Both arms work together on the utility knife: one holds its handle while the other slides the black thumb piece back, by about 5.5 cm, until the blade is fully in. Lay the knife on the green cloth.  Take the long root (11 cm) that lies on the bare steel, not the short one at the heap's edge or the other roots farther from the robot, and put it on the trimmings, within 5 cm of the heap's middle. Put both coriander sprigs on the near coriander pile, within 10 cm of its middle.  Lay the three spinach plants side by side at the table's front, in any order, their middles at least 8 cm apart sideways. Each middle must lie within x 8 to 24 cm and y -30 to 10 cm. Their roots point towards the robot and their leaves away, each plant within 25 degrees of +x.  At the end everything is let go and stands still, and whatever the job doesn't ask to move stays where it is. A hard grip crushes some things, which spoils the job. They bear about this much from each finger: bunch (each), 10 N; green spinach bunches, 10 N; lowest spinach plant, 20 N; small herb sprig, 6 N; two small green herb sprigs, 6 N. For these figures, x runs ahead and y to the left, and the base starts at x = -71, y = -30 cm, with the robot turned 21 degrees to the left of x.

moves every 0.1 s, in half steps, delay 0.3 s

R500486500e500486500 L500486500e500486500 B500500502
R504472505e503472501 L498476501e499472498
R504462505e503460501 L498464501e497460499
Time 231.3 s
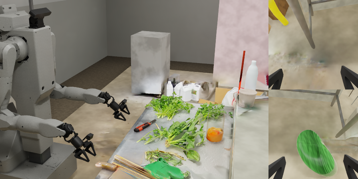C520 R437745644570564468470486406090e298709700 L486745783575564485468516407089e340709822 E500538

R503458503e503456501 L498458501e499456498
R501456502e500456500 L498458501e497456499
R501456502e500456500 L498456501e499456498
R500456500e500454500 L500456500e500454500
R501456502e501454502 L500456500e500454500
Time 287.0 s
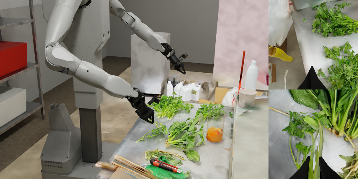C520 R523689645545585528553500415013e400598638 L589662789560570462445501416000e484584880 E483566

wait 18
R489512492
R479526486
R481546490
R489556497
R502560508
R515558515
R520552512
R520552508
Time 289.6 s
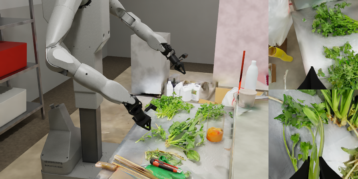C520 R518701642544585527553500415013e401600641 L589662789560570462445501416000e484584880 E483566

R515546508
R514540509
R511528508
R510520506
R506508503
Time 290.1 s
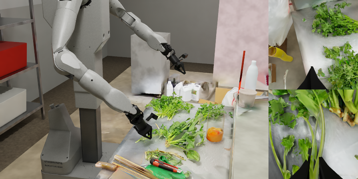C520 R521714644545585528553500415013e408606648 L589662789560570462445501416000e484584880 E483566

R505500502
R505498502
R505498502
R504498503
R502498504
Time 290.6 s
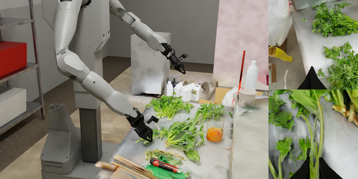C520 R522717644545585528552500415013e411607650 L589662789560570462445501416000e484584880 E483566

hold
hold
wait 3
R500498500500500500515
R500498500500500500515
R500498500500500500508
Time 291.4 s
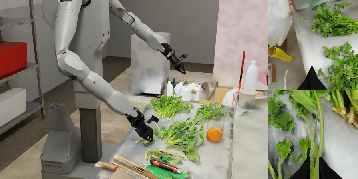C520 R522717645545585528553500415013e411607650 L589662789560570462445501416000e484584880 E483566

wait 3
R504498503
R507498505
R507496505
R505496502
hold
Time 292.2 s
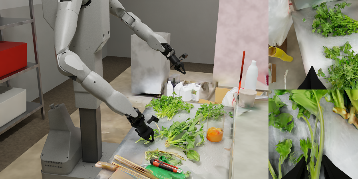C520 R522717645545585528553500415027e412607650 L589662789560570462445501416000e484584880 E483566

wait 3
R499498498500500500495
R499498498500500500495
R499498498500500500493
R500498500500500500493
R500496500500500500493
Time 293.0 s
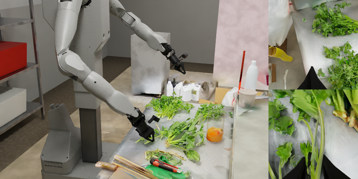C520 R523717646545585528553500415022e412608651 L589662789560570462445501416000e484584880 E483566

R500496500500500500495
hold
hold
hold
hold
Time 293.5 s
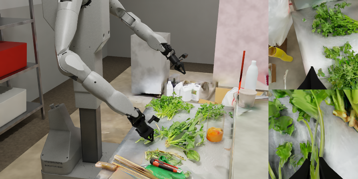C520 R523717646545585528553500415014e412607650 L589662789560570462445501416000e484584880 E483566

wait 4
R499488498
R499478498
R500454500
R496438493
R495434491
R496438488
R495464496
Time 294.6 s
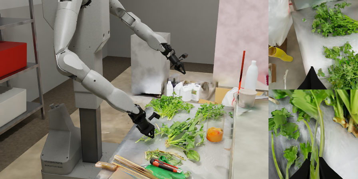C520 R524709648545584529553500415013e409606648 L589662789560570462445501416000e484584880 E483566

R495490498
R495500498
hold
hold
hold
